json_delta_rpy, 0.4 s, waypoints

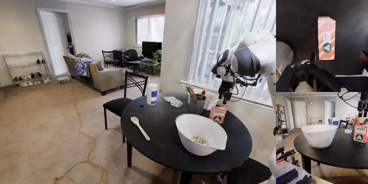R 571 -342 235, 0 1 -100, -90 44 0, 79. Camera -98 523 706, 87 -26 -41, -29 -96 1

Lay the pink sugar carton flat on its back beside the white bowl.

{"arm": {"position": {"x": 12.1, "y": -13.0, "z": -4.9}, "rotation": {"roll": -0.8, "pitch": 0.3, "yaw": 1.3}}}
